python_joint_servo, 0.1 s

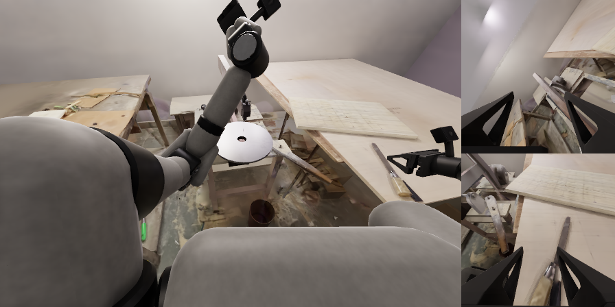R joints 33 48 69 -119 33 48 -57, 412 -532 -3, 82 16 -55, 19 -98 0, 59. L joints -34 -3 -26 -120 -69 64 -52, 658 20 299, 97 -14 -18, -22 -61 -76, 89. Torso joints 484. Base. Camera 65 60 377, 69 -1 -72, -1 -100 0
right.servo_j([0.571, 0.835, 1.202, -2.074, 0.581, 0.834, -0.999])
right.gripper.move(0.059)
left.servo_j([-0.600, -0.047, -0.461, -2.101, -1.204, 1.118, -0.913])
left.gripper.move(0.089)
torso.move(0.484)
base.move(0.000, 0.000, 0.000)

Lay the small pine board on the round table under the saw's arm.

right.gripper.move(0.060)
left.gripper.move(0.090)
base.move(-0.002, 0.010, 0.008)
